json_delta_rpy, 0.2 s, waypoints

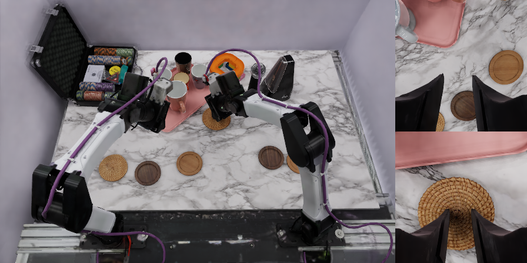R 441 -32 24, 50 38 -78, 60 -80 0, 30. L 329 171 145, 50 -38 -78, -55 -84 5, 40. Camera -165 47 947, 49 -1 -87, -1 -100 0

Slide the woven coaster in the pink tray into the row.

{"right": {"position": {"x": -56.1, "y": -9.9, "z": -22.2}, "rotation": {"roll": -2.4, "pitch": 4.2, "yaw": 0.0}, "grip": 0.36}, "left": {"position": {"x": 30.8, "y": -16.1, "z": -6.5}, "rotation": {"roll": -4.4, "pitch": -5.4, "yaw": 14.9}}}
